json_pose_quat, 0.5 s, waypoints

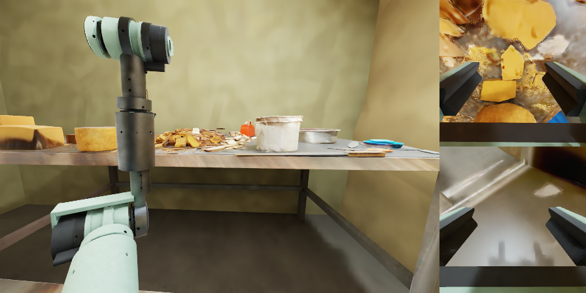R 743 -420 -652, 77 1 -64, -1 -100 -3, 75. L 270 670 31, -1 1 -100, -34 -94 0, 71. Base. Head 46 10. Camera 72 28 97, 69 70 -15, 71 -70 0
{"right": {"position": [0.743, -0.420, -0.652], "rotation": [0.013, -0.906, 0.011, -0.424], "gripper": 0.075}, "left": {"position": [0.270, 0.670, 0.031], "rotation": [0.002, -0.985, 0.172, 0.003], "gripper": 0.071}, "base": [0.000, 0.000, 0.000], "head": [0.802, 0.174]}

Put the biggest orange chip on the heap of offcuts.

{"right": {"position": [0.744, -0.420, -0.652], "rotation": [0.012, -0.905, 0.012, -0.424]}, "left": {"position": [0.271, 0.671, 0.015], "gripper": 0.059}, "base": [0.000, 0.000, -0.001], "head": [0.798, 0.173]}
